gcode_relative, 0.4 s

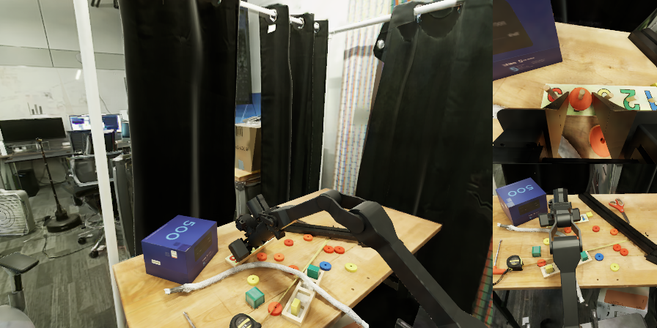R 622 -23 32, 69 5 -73, 8 -100 0, 33. Camera 51 474 541, 71 -65 -25, -68 -73 -3

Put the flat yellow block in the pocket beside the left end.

G91 G1 X-0.5 Y-0.8 Z-0.6 A0.0 B0.0 C0.0 S44.8
